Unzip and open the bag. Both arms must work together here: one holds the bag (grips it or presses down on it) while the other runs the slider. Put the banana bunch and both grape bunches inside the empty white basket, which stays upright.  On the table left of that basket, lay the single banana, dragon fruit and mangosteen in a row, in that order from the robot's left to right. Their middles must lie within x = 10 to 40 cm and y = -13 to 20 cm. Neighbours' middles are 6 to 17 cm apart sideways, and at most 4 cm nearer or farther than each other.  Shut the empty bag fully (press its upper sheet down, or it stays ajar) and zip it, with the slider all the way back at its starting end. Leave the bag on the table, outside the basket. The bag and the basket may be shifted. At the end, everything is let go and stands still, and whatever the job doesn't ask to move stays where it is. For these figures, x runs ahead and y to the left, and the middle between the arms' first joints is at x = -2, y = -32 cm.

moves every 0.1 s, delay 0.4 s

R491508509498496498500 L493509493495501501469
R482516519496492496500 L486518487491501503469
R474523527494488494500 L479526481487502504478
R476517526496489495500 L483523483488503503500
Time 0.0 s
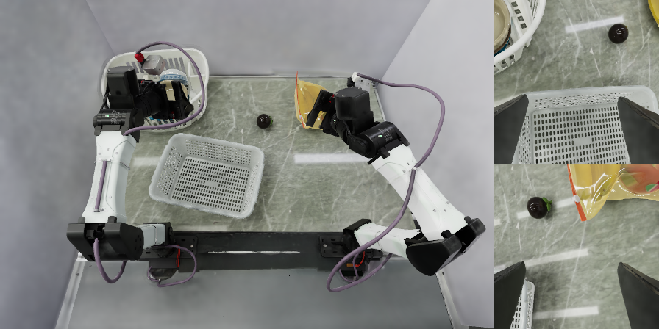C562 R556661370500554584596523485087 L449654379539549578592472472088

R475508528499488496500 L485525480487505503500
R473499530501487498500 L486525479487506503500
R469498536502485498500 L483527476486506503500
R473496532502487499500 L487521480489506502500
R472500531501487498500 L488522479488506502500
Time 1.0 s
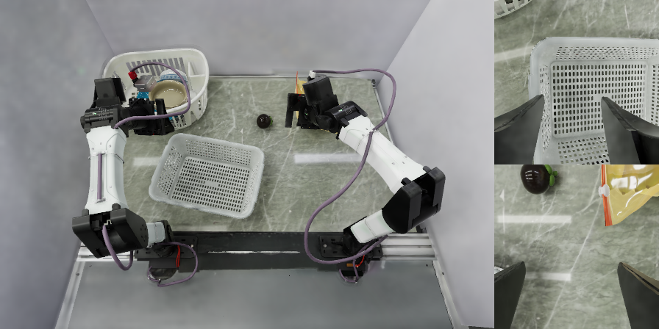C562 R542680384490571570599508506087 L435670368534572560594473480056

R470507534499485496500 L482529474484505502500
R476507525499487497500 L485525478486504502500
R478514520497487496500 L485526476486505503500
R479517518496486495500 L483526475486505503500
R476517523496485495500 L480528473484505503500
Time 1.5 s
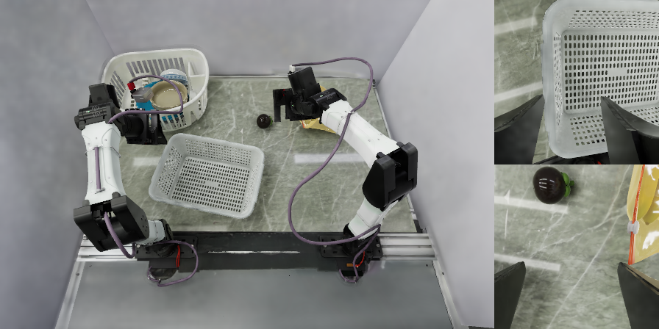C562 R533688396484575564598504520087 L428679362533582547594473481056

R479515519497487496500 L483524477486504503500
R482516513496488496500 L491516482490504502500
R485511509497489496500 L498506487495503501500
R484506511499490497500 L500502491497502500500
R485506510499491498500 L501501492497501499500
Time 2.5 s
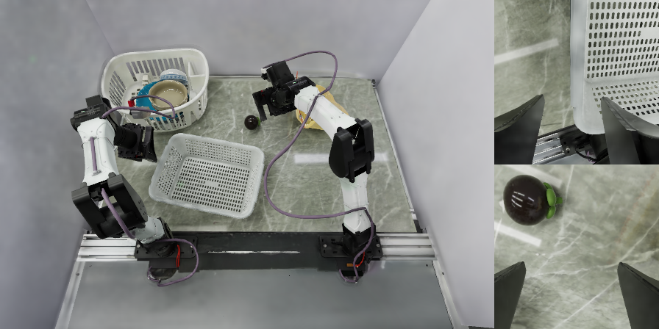C562 R523705408479584549591498542087 L419691354529591529595475482056

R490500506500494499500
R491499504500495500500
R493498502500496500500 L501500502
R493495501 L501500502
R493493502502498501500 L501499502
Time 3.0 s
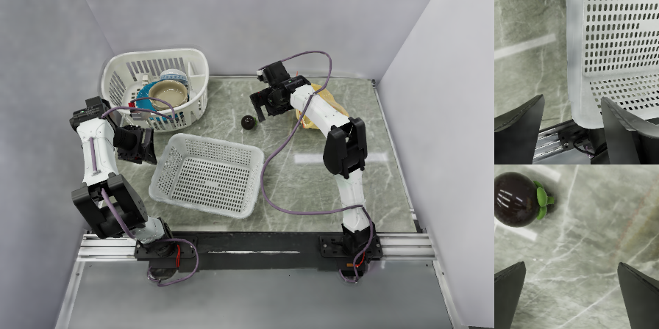C562 R521708410479586547588496547087 L420691352530592526595474482056

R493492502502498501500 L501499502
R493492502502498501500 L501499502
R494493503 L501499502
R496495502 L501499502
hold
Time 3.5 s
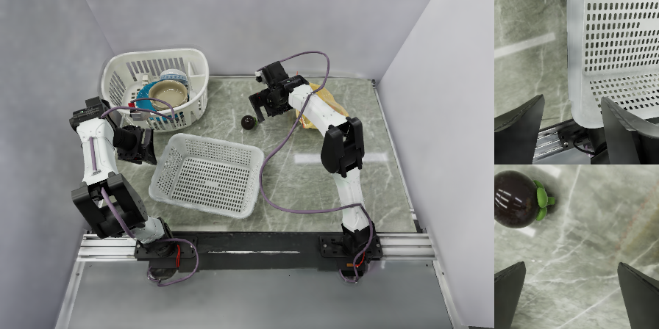C562 R521709410479587545588496548087 L420691352530592526595474482056

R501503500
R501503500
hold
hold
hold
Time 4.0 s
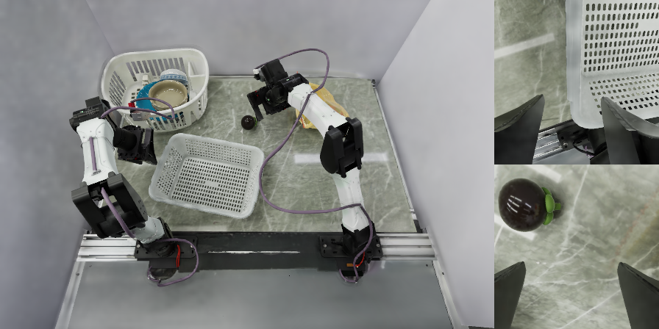C562 R519707410477585547587496550087 L420691352531591526595473482056

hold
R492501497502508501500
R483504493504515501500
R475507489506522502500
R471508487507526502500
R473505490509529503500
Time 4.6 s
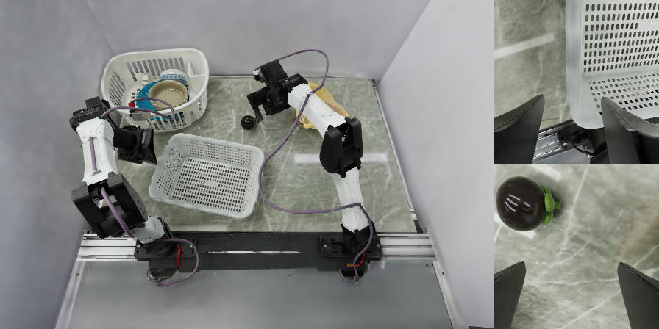C562 R519708410477586546587496550087 L420691352531591526595473482056

R477499496511532503500
R483503500511533503500
R487508501510534502500
R489515508509529502500
R492518514508524501500
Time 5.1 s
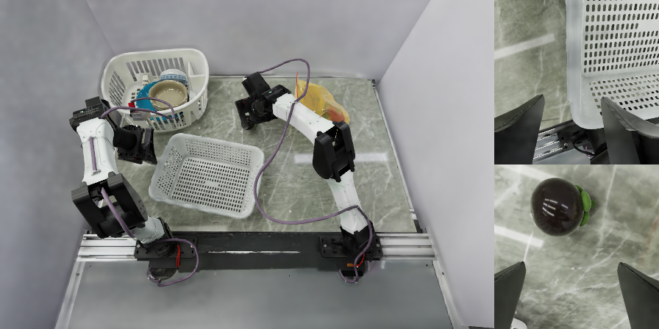C562 R506711404487583554595495530087 L420691352531591526595473482056

R500519519506517500500 L504513505
R506518522505512500500 L509526509
R509517523504509499500 L513539512
R507519527504506500500 L515545510
R507521535505506501500 L512544512
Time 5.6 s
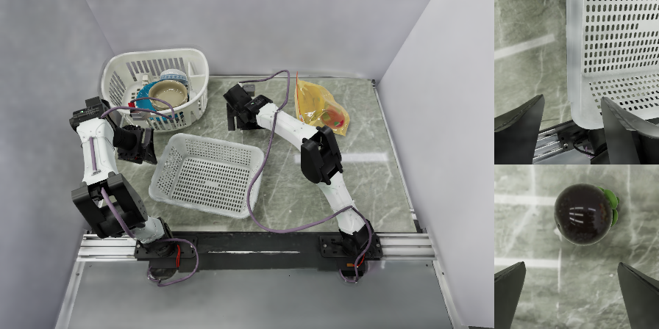C562 R499718404501579561600496504087 L420691352531591527595473482056

R509515531505506501460 L506530510501498502460
R510508522504505500460 L502518506501498502460
R508498514504504500460 L498509503501499502460
R504492511505503500460 L498507499500499502482
R504493510504503500460 L498507497499500502486
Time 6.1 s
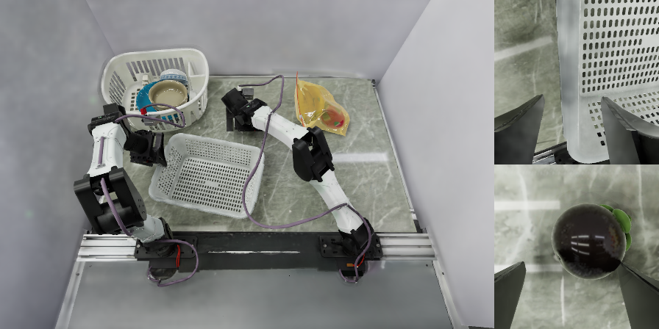C562 R499728410504580560600495500075 L425704356532591526594472481045

R504493510504503500460 L498507497499500502486
R504494509504503500460 L498507497499500502486
R505498507503502499490 L498506497
R505500505 L498506497
R504501503 L498506497
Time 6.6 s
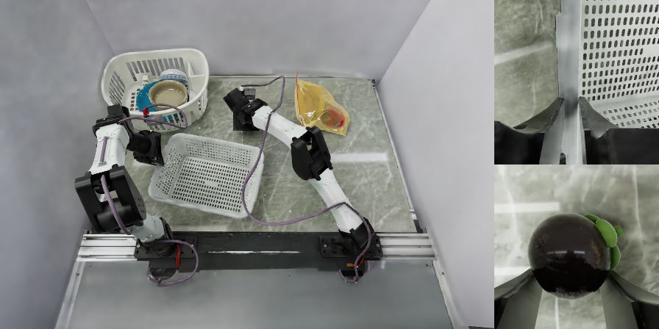C562 R499728411504579561600495499050 L425705358532591528594472482015

R503502500 L498506497
R501502499 L498506497
R500502498 L498506497
R500503498 L498506497
R500490496501500501490 L513506494499498502490
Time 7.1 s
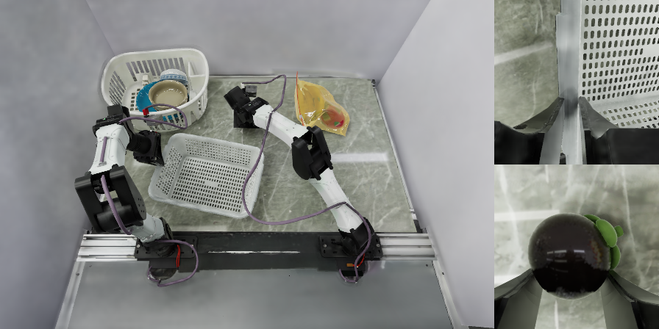C562 R500727414506577563600495497050 L425705358532591528594472482015

R500478495502500502490 L527506492499497502490
R500467494504500503490 L540506489499496502490
R499452494506500505490 L546507486497495501490
R497437495508500507490 L545507484496493501490
R495426496510500509490 L543506483496492501490
R494424496511500509490 L543506483495491501490
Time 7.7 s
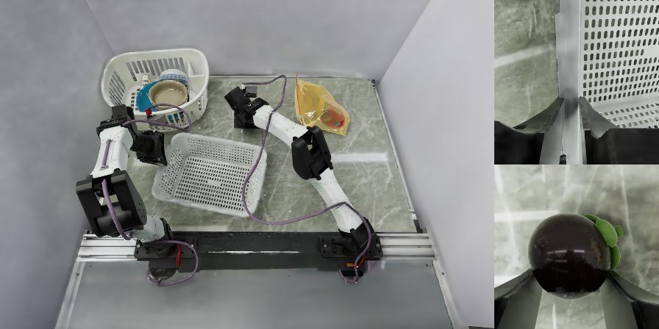C562 R501728413507578563600494497050 L432705358531590530594473481015

R496430494510500508490 L542506483495490502490
R497437492508500507490 L541506484495490502490
R497442490507499506490 L540506484496490502490
R497443489507499506490 L538506485496489502490
R497439487507499506490 L538506486497489502490
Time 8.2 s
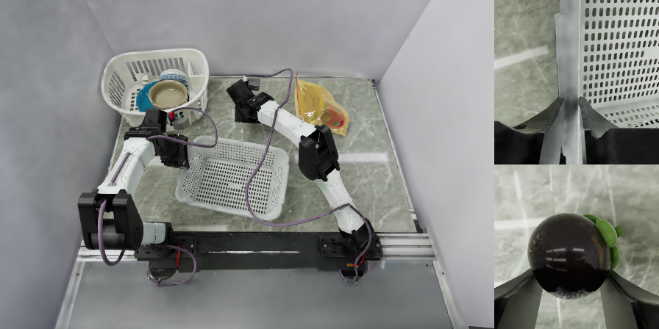C562 R501712413503573569600500496050 L451705354531590531595473483015

R497435486507499506490 L538506487497489502490
R496432485508499507490 L538506489498489503490
R496428486509499507490 L538506492498489503490
R508439483507497506490 L539506494498490503490
R519449480504494504490 L540506495498490503490
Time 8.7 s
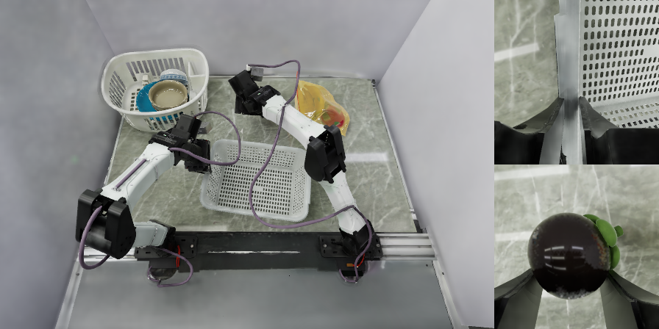C562 R501700413500568573600504496050 L470705349530590531595472488015

R528462477502493502490 L537505496498491503490
R530470478501491502490 L537505497499492503490
R532477482500490502490 L538505498499492503490
R528481484500489502490 L534505499500493504490
R527481483500488502490 L536505499500494504490
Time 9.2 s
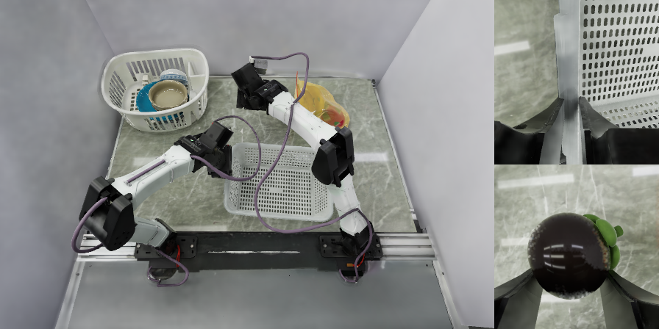C562 R505687408498566575600505499050 L488705345529590531596472494015

R525480481501487503490 L536505499500494504490
R522480481501488503490 L533505499500494504490
R524479481501488503490 L534505498500495504490
R525480482501487503490 L535505498500495504490
R524484481500487502490 L533505498500495504490
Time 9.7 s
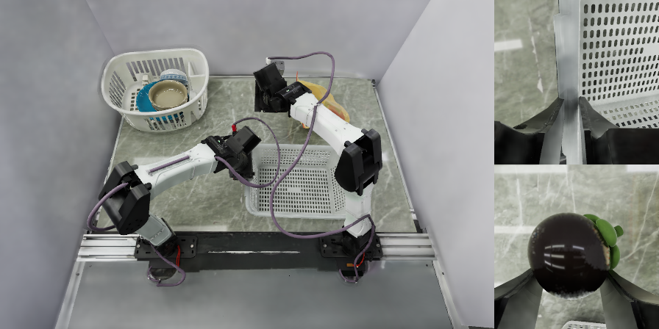C562 R520687403495569572600502506050 L504705344527591532596472498015

R526485480499487502490 L534505498500495504490
R526485480500487502490 L535505498500495504490
R523488479499487501490 L532505498500495504490
R527488477499486501490 L519506499500496504532
R529488476499486500490 L505506499500497504532
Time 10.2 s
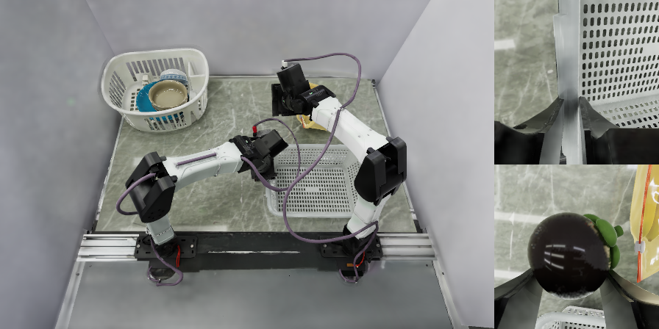C562 R533684398490571570599500514050 L520706343527591533596471501015

R523492476498487501490 L496505500500497505528
R526493474497486500490 L494500502501498504500
R526494472497485500490 L495498502501499503500
R523497473496486500490 L496497503502499503500
R525496472496487500490 L494487499502499503500
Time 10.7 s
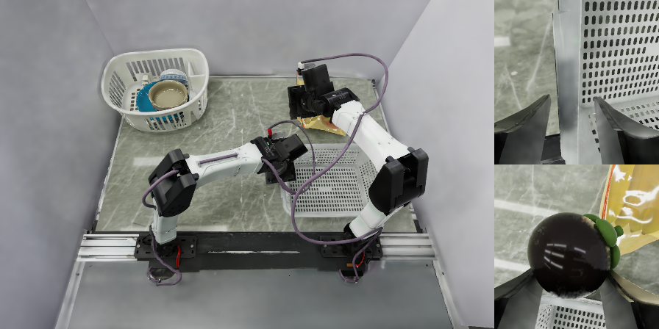C562 R547682393485572568597498523050 L530708341525591532596472504046

R521495473497486500490 L493479496
R520498473496486500490 L493475493
R512498476497488501490 L493480493
R508498478497489501490 L492478494
R504499479497489502490 L493477495
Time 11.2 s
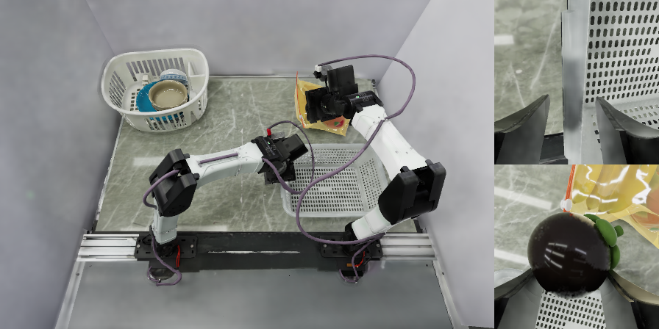C562 R559681388482574565595496531050 L529706341522592533597475505046

R505499479497490502490 L494473495502500497500
R506498480497492503490 L496472496502500496500
R503497480498492503490 L496472496503500496500
R501497481498492503490 L496474497502500496500
R500498482498493503490 L496476496502500497500
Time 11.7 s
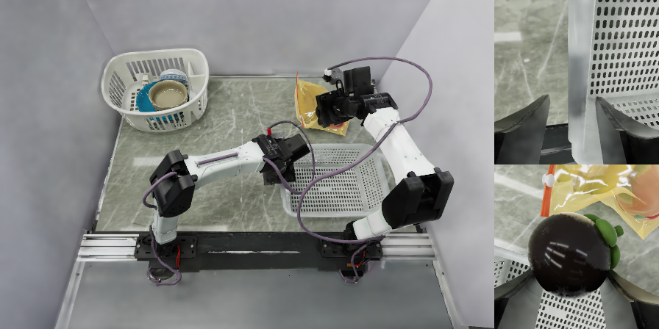C562 R567681385480576562592494538050 L527704339519593531598479505046

R500498483498493503490 L496477496502500497500
R499498483498493503490 L497477496502500497500
R497498484498494504490 L497479497503500497500
R494497485498495504490 L498480499503500496500
R492497486498495504490 L498482500503500496500
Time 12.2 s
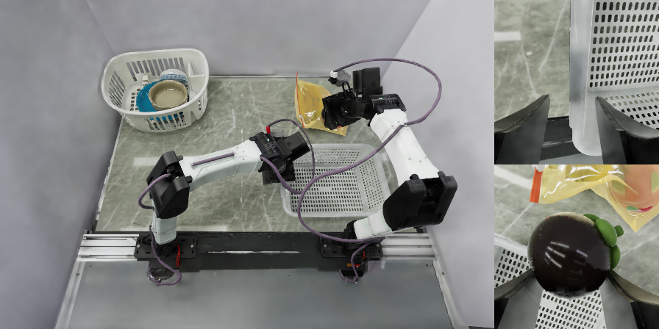C562 R571681383479577560591493541050 L526700338519593531597478505046

R491497487499495504490 L498482500503500496500
R491496488499496505490 L498483500502500496500
R491496488499496505490 L498483500502500497500
R492497489499496504490 L498485500502500497500
R494499492499497503490 L499491500
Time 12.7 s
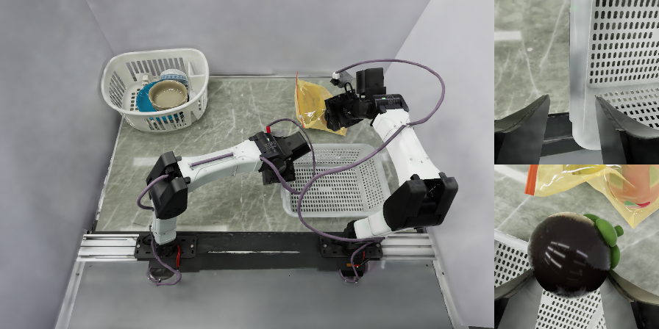C562 R572681382478578559590493543050 L526699337519593532597478505046

R497501496 L499497501
R499502499
R500502500 L500503500
R501502501 L500503500
R501502501 L500503500
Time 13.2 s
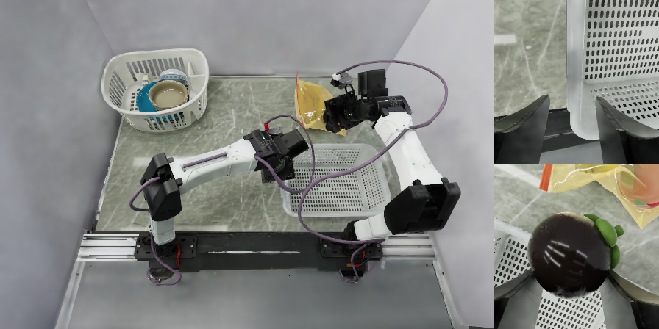C562 R570680379473577558589497546050 L525694337522591534597475505046

R501501502 L500503500
R501501502 L500503500
R501501502 L500503500
R501501502 L500503500
R501501502 L500503500
R501501502 L500503500
R501501502 L500503500
L500503500
L500503500
L500502500
L500503500
L500502500
L500502500
L500502500
L500502500
L500502500
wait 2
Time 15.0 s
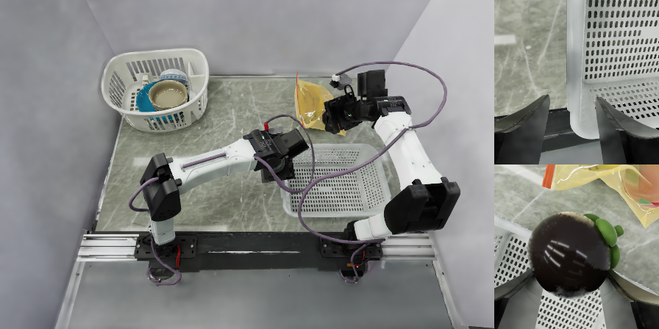C562 R570680379473578557589497546050 L525694337522592534597475505046

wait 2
L488492501500497499500
L476483502501494498500
L464475503501492497500
L466473502501492497500
R486501496500499500490 L464466504502491495500
R471502492499497499490 L462468503501491495500
R459503488499495499490 L456471502500490496500
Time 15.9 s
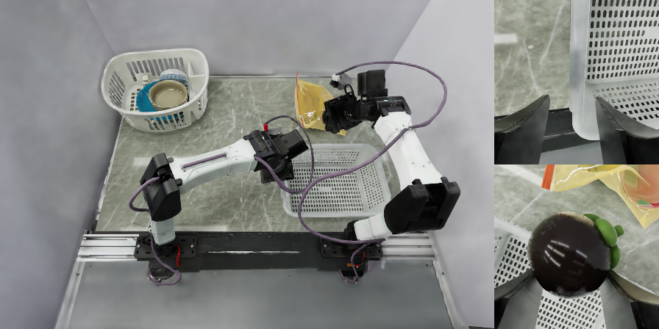C562 R570680379473577557589497546050 L524695337521592533597476506046

R463503488498496500490 L464477501500492497500
R465504487498498500490 L464477499500492497500
R466504487498499499490 L462480498500492497500
R460505486498498499490 L455480499499491497500
R466505488498498500490 L462482499499492497500
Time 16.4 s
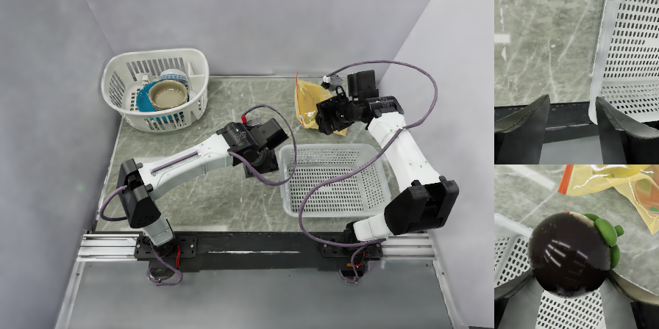C562 R560681377470578555585496552050 L510683340522590538594470517046

R467506489497499500490 L463482498500493497482
R466506490497500499490 L462486496499493497482
R459505489497498499490 L456488498498492497487
R464501490 L464489497498494497500
R465496493500499500490 L464490495499495496500
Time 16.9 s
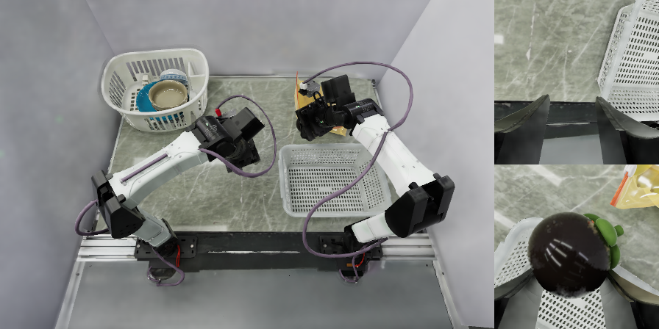C562 R548682373468579552582496557050 L497675341521588542591467525041

R464491494502500501490 L463494494499496496500
R457490493502499501490 L456495496498495496500
R463491492 L465494496499496496500
R465493493501499501490 L468493495499498496500
R465494493501499500490 L467497494499498496500
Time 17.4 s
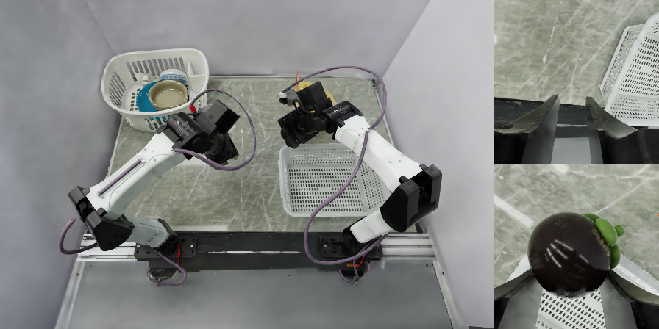C562 R535686369468583547579495561050 L483672343518588544586464536028

R457494491501498500490 L459498495499497496500
R464494491 L468497495499498496500
R466497490499498500490 L470495493500499496500
R467498490499499500490 L470496494500500496500
R460499488499498500490 L463496496500498495500
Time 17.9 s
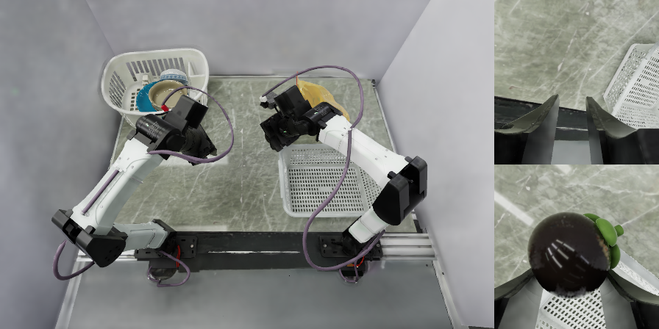C562 R520687366466583544574495567050 L467670346515587546580461546028

R468500487 L471497495500499496500
R468502485499498499490 L474496494500501495500
R469503487499498499490 L474496495500501495500
R462504486500498499490 L466495497501499494500
R470503487 L475494497502500495500
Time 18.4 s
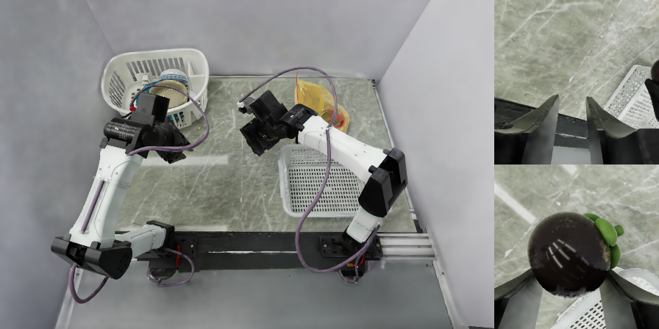C562 R507690363464584541571495571050 L452668347512586549573459554028

R470506485499498499490 L478492498503502495500
R469506487499498500490 L476490501503502495500
R462507486500497500490 L468488503504500494500
R469505486 L476489504504501495500
R468508484499497500490 L478489503505502495500
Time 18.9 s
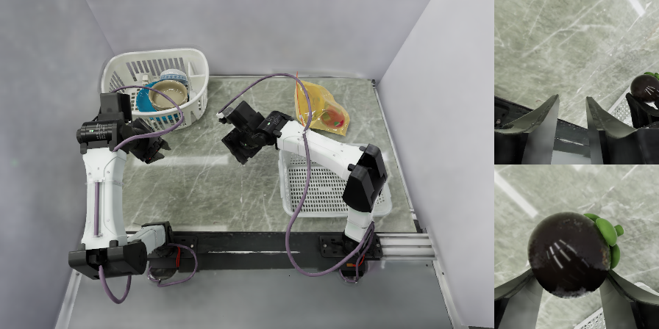C562 R494696357464586537565495575050 L437668347510587548566458562028

R467508486500497500490 L477487503505501495500
R461509487500497501490 L468485505506499495500
R469507487 L475487505505500496500
R469510485499497500490 L492490503505504496500
R468510486499497501490 L506491502505506497500
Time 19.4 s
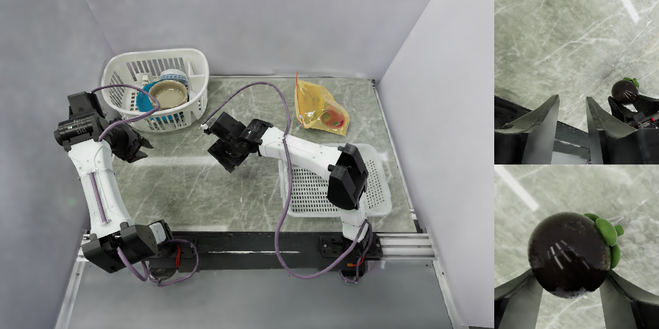C562 R484701354464587533562495579049 L424667348509587548560456567028

R461511487500497501490 L509490501505505497500
R464522487 L509490502505504498500
R468529490499498500490 L507490502505504498500
R477525494 L506492502505503499500
R479524501 L504494501504502499500
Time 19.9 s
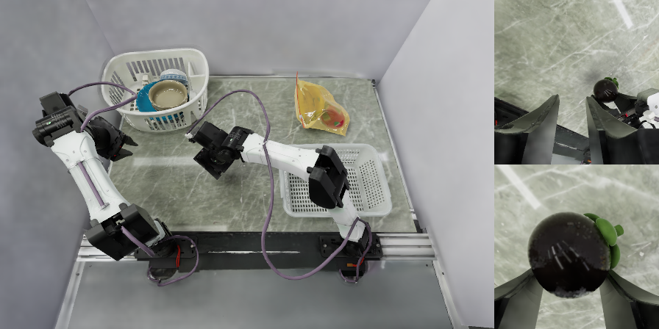C562 R471709351463588530557496582049 L414666348509587549555455570028

R478524505501501503490 L503497500
R478518505502501504490 L502497500
R481517504502501504490
R484513503501501504490
R486504502501501504490
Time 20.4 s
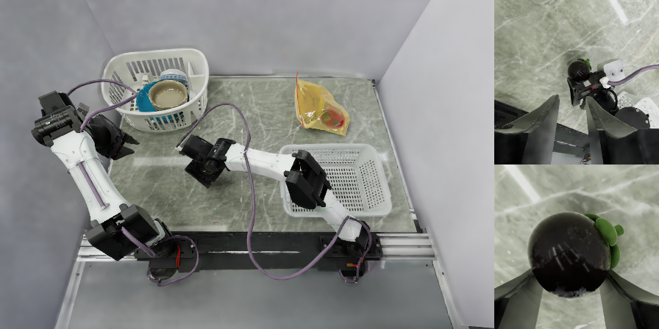C562 R464724349466590527554495584049 L416664349513585552557451566028

R490503500501501503490
R493502497500501501530
R495502496500501501530
R496502496500501500528
R497501496
